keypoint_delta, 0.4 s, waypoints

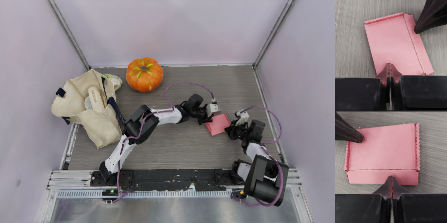R 308 927 421, -37 52 77, 93 18 33, 0. L 227 917 471, 88 47 3, 4 0 -100, 0. Camera 962, -2 87 50, 100 2 0

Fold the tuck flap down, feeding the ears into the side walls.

R500502502504501500504500500 L500498500499503500499503500
